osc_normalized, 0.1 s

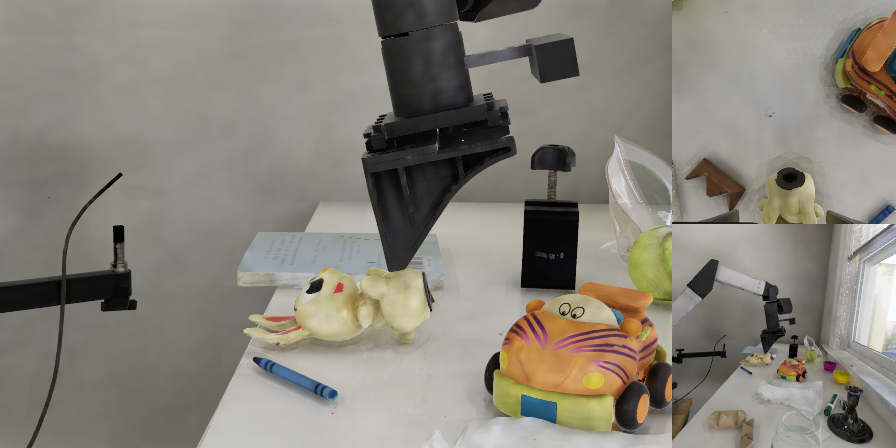R 436 96 73, 20 -6 -98, -33 -94 -1, 74. Camera 234 -602 240, 21 95 -21, 98 -22 0

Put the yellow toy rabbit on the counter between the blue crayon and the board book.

[-0.001, -0.001, -0.005, -0.001, 0.006, -0.001, -1.00]
